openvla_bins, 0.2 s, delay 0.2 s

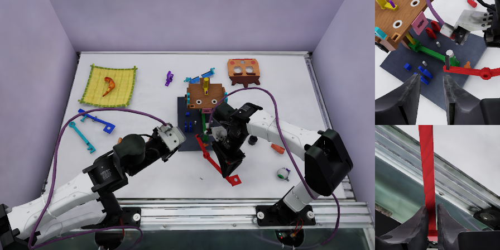R 126 164 886, -31 72 62, 82 -13 56, 8. L -24 31 788, 75 -47 47, 58 81 -12, 24. Camera 954, 1 -49 -87

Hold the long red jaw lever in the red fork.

130 128 127 119 143 141 0 135 147 117 168 115 165 75
